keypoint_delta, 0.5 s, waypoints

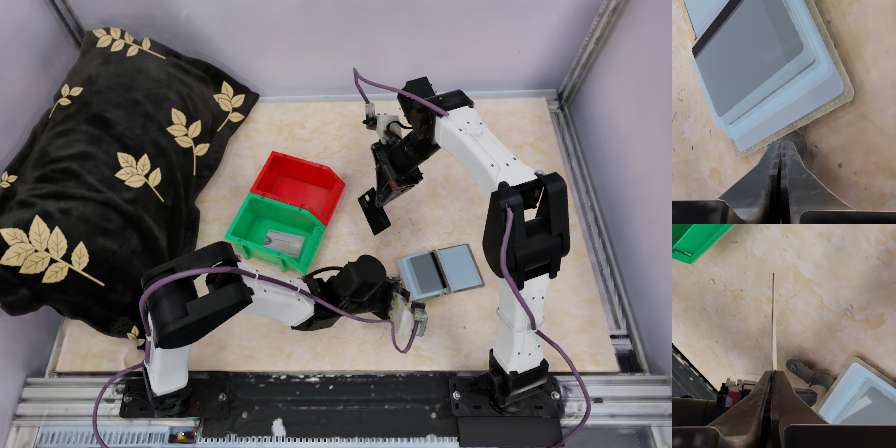R 53 801 510, -59 81 -2, 71 53 47, 0. L 90 920 378, 77 56 30, -21 67 -72, 0. Camera 953, -4 87 49, 100 4 0

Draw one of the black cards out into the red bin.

R438488532510506541504497540 L496492496509484507512479500
